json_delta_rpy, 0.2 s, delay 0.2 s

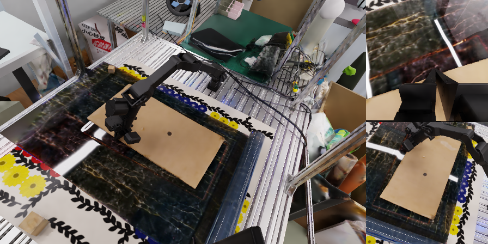R 574 -207 16, 49 -17 -86, -33 -94 0, 0. Camera 891 190 797, -57 -21 -79, -50 86 13

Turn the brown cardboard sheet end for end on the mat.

{"arm": {"position": {"x": -12.0, "y": -1.9, "z": -0.7}, "rotation": {"roll": 0.9, "pitch": 1.8, "yaw": -0.9}}}
